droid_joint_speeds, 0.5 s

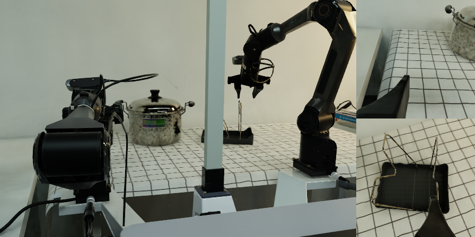R joints 25 77 -50 -40 43 66, 333 -257 191, 60 -21 -77, -32 -95 0, 48. L joints -4 -1 2 1 23 -5, 174 285 154, 94 -7 -34, -5 -100 6, 100. Camera -736 299 326, 95 -26 -19, -27 -96 1

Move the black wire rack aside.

[-0.08, 0.20, 0.05, -0.17, -0.23, 0.18, 0.52, 0.00, 0.00, 0.00, 0.00, 0.00, 0.00, 0.00]
